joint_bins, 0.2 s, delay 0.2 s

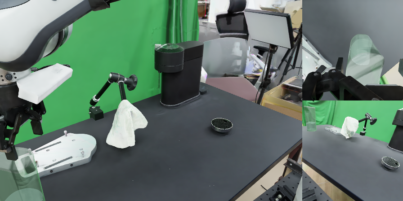R joints 25 21 24 -101 -9 121 6, 442 466 254, 0 0 -100, -71 70 0, 83. Camera -80 487 596, 73 -51 -46, -57 -82 0

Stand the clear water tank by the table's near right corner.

128 133 127 124 125 136 130 254
